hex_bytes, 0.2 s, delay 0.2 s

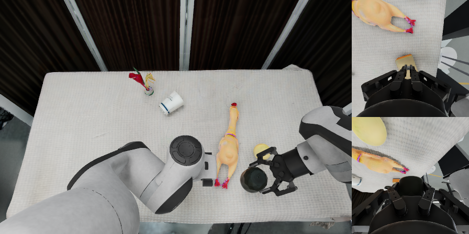R 256 758 124, -67 71 -23, 32 0 -95, 69. L 20 798 134, 0 100 0, -3 0 -100, 10. Camera 885, 0 91 41, 100 0 0

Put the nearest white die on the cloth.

800800800800800800A7D91A870821800800800FFB
